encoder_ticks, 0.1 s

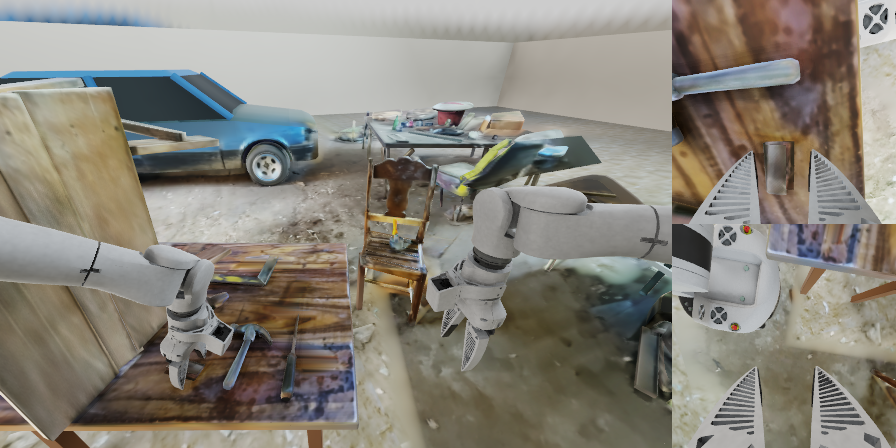R joints 37 -70 -97 -132 1 -52 78, 420 -236 146, 0 0 -100, 98 18 1, 71. L joints -53 59 140 -114 -5 42 -52, 449 381 20, 6 25 -97, -97 22 0, 71. Base. Camera 48 25 667, 87 0 -50, 0 -100 0
2466,1255,941,548,2063,1459,2937,71,1445,2720,3639,755,1994,2530,1457,71,0,0,2048

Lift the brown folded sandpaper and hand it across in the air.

2466,1255,941,548,2063,1459,2937,71,1450,2717,3637,759,1993,2530,1460,73,0,0,2048
